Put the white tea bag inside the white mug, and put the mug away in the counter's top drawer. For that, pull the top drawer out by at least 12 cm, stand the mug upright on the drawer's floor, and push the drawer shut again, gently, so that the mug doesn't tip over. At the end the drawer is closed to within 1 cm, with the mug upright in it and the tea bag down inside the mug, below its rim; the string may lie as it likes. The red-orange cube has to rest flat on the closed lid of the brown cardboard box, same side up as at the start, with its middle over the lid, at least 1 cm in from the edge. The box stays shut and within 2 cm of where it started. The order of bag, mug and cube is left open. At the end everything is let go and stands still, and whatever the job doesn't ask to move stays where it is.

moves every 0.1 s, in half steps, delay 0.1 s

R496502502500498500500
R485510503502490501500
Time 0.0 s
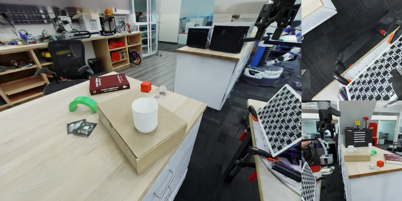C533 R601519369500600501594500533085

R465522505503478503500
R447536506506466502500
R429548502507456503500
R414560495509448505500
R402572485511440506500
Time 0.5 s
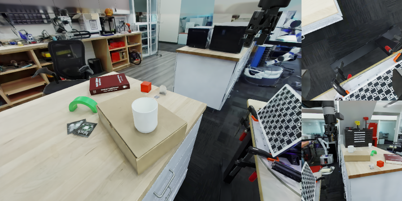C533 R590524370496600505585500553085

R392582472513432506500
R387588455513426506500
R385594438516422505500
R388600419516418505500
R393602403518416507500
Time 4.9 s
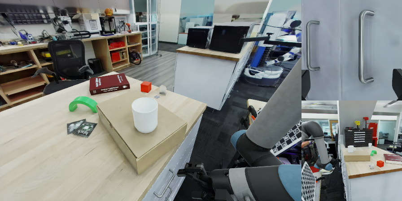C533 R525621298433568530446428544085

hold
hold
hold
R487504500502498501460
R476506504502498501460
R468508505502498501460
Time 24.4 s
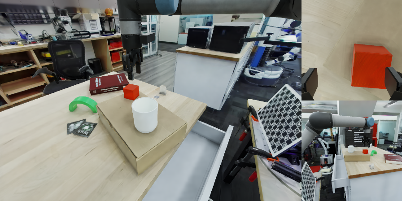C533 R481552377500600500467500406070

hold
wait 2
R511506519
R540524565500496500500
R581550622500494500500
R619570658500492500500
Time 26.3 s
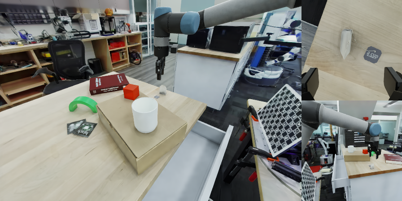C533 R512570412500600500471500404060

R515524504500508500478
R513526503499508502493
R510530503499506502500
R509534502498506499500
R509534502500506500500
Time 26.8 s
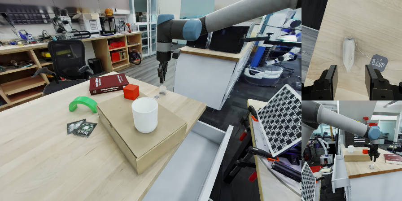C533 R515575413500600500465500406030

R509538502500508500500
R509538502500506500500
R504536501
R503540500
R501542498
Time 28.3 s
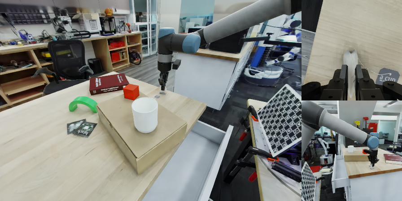C533 R517588413500600500462500408007

R500478500500500500493
R500452500
R500414500
R499392502
R495376493
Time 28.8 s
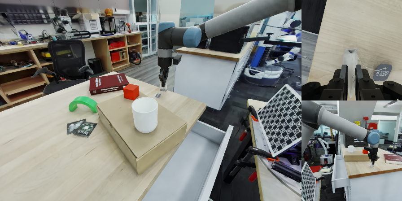C533 R517579413501600500462500408007

R493376484
R485388452
R477402427
R470414406502502501493
R470416404
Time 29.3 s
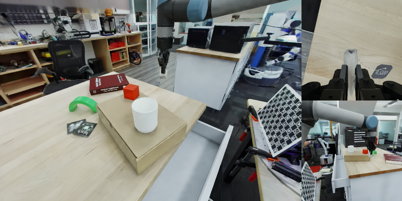C533 R515557404501600499461500408007

R471418402
R473418403
R473420403502502501493
R473420403
R477428414
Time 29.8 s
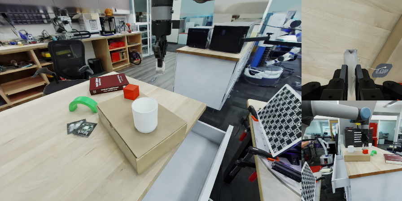C533 R509541383501600500460500408007

R479436427
R490460458
R495476481
R500490497
R500488497
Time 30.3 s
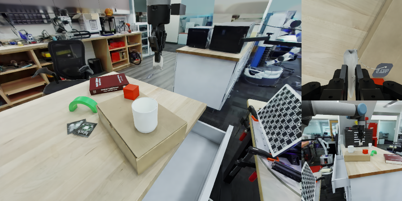C533 R506533372501600500460500409007

R500488497
R500492497
R500496497
hold
hold
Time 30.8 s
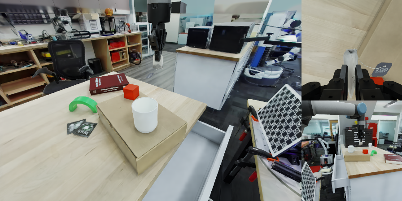C533 R505532371501600500460500409007

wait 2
R477494446
R436482322
R412472205
R441484277
R471494342
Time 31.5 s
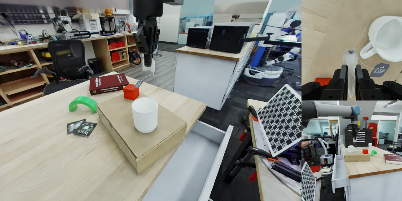C533 R495528339500600500460500408007

R491504441
R492504455
R499508502
R499508502
R499508502
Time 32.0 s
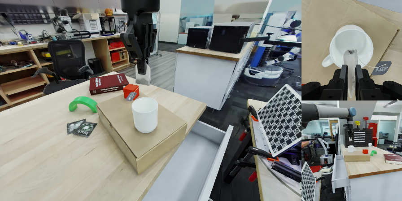C533 R493527325500600500460500408007

R499510502
R499508502
R499506502
R499504502
hold
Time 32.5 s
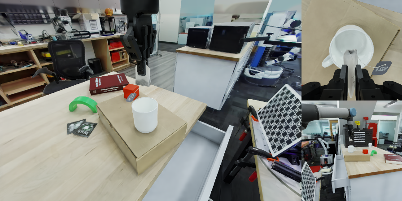C533 R493527325500600500460500408007

hold
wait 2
R500512500
R503524500500496500493
R503532500500492500493
R503526500499492502493
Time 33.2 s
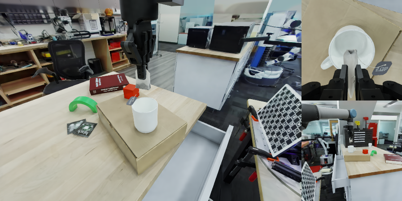C533 R493531325501600500461500408007

R500524500499492502493
R501524498499492502493
R503526500502490501493
R503528500502492501493
R503526500502492501493
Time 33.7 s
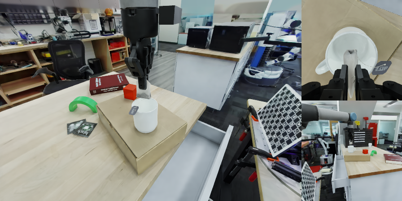C533 R493538325501600500467500406007

R501524498500492500493
R501516498500492500493
R501518498
R501524498
R503532497
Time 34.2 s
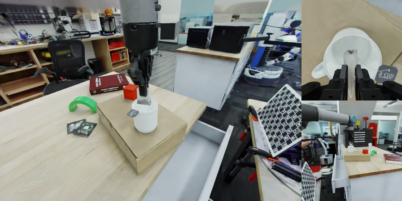C533 R493544325501600500472500404007

R501530498500498503493
R501532498
R501530498500496500493
R501522498
R501526498
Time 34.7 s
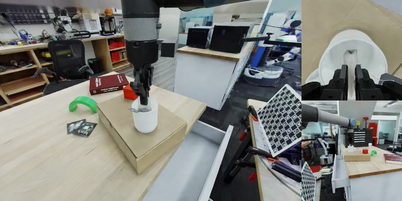C533 R493551325500600500473500404007

R501530498
R501534498
R501534498
R501526498
R501514498
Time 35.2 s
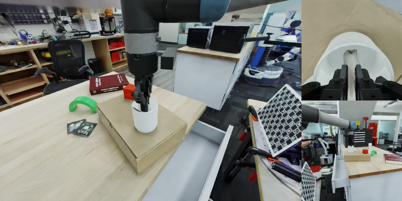C533 R493557325500600500474500403007

R500504497
R500502497500500500514
R501502498500500500513
R501500498500500500513
hold
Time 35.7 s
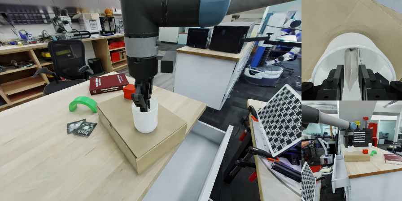C533 R493559325501600500474500403019

R498472499
R498448499
R498424499
R501418498
R500440500
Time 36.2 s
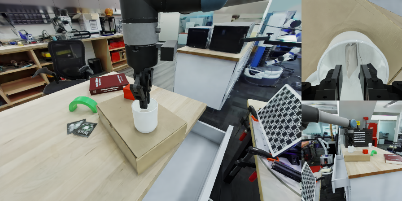C533 R493551325501600500474500403020

R500468500
R500490500
R500490500
R500490500
R500494500
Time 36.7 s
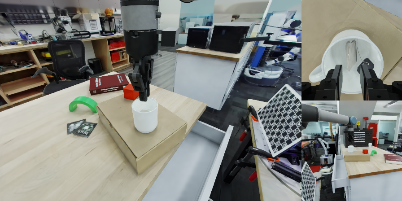C533 R493546325501600500474500403020

R500496500
hold
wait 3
R496504489500502500508
R495508478500504500508
R491512470500504500507
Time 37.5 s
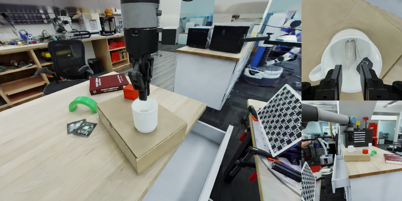C533 R493545324500600500473500404025

R494512479
R492520481500502500500
R494526482500504500500
R493532477
R493536477500504497500
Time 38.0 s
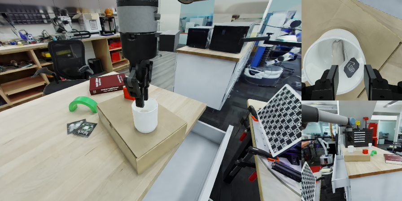C533 R491547319499600500471500404028

R495532481
R497536487
R501536496
R501540498
R501538498
